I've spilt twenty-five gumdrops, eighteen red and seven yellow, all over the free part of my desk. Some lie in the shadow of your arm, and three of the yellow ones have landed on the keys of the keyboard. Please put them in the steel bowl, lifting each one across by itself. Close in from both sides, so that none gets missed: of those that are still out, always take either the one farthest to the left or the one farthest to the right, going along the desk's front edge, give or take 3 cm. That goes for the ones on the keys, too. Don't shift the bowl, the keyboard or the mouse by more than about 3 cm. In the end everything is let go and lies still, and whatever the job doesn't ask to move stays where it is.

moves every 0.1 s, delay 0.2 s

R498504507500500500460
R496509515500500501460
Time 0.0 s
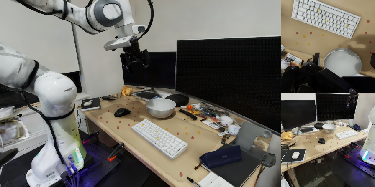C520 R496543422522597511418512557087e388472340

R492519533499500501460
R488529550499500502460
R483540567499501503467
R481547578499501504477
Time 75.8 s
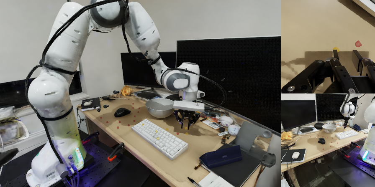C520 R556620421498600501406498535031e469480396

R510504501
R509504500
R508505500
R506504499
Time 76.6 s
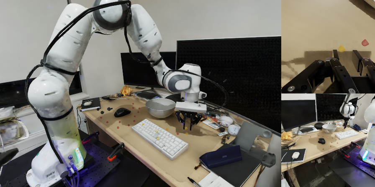C520 R559621421499600501406499535031e470482397

R499498501
R498498501
R498499501
R498499500
R498499499
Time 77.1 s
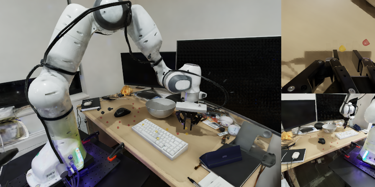C520 R559621422500600500406499535031e470482397

R499499499
R498499499
R498499500
R498499500
R499503500
R500508501
R501515501
R502523501
R502525501
R502525501
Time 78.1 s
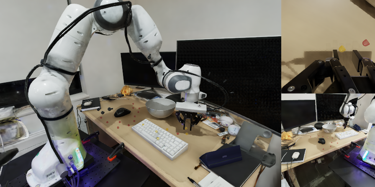C520 R559623421499600500406499535031e471483397

R502520502
R501515502
R502509503
R502506503
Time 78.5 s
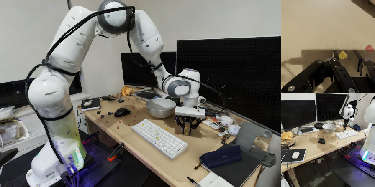C520 R558628421499600500406499535031e473485398

R502504504
R502504504
R502504503
R502504503
R502504503
R502504503
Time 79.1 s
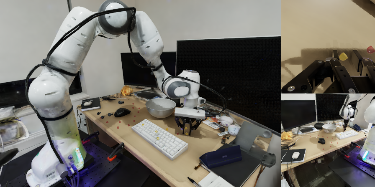C520 R558629421500600500406500535031e473486399

R502503502500500500469
R503502501500500500469
R502500500500500500472
R502500499500500500482
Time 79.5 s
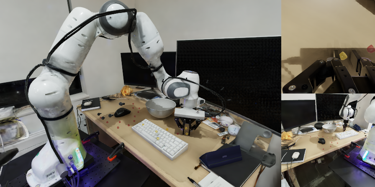C520 R558630422500600500406500535013e474486399

R501499499500500500490
R500499499500500500491
R499500499500500500491
hold
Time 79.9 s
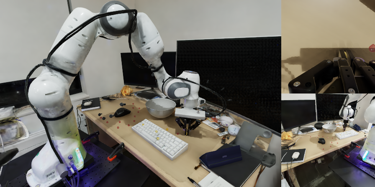C520 R559630422500600500406500535009e474487399

hold
R498492501
R497484502
R492467510
R487451518
R475435531
R464426541
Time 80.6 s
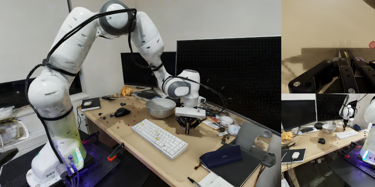C520 R560624425501600502406500534009e470483399

R453427551
R446432555498501502491
R442448559497502502491
R441462560497502501491
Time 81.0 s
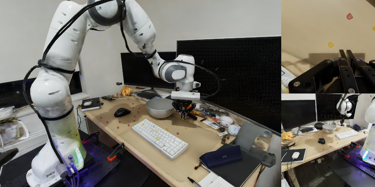C520 R553606441501600503406500533009e462476399

R444491557497502501491
R447514554496502501491
R457539541496503501491
R468555532496503500491
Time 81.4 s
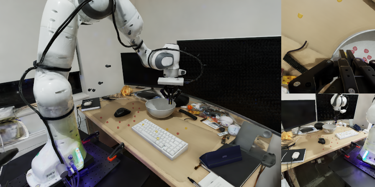C520 R537599462500600503405499532009e455473403

R482560520497503499491
R490558512498503499491
R495545506498502498491
R499532504498502498491
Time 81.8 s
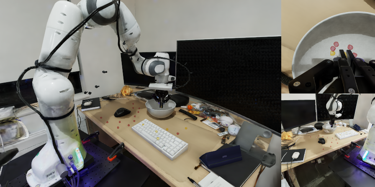C520 R528614471498600502406498533009e457477409

R500516503498502498491
R501505503498502498491
R502499503498502498491
R501498502498502498491
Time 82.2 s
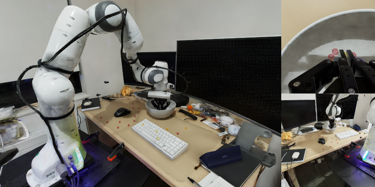C520 R528623472498600502406498533009e460481413

hold
hold
hold
hold
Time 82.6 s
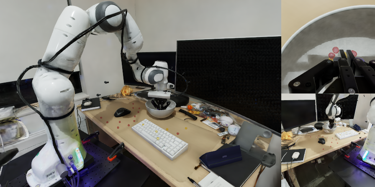C520 R528622472499600501406499534009e460482413

R502500498
R502500497
R502500498
hold
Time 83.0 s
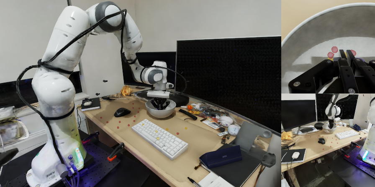C520 R528622472500600500406500535009e459482414

hold
hold
hold
R499500500500499500522
R499500500500499500522
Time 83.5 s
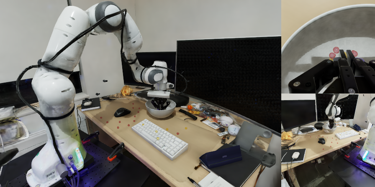C520 R528622472500600500406500535009e459482414

R497492503500500500521
R495484505500500500511
R487466514
R480449520
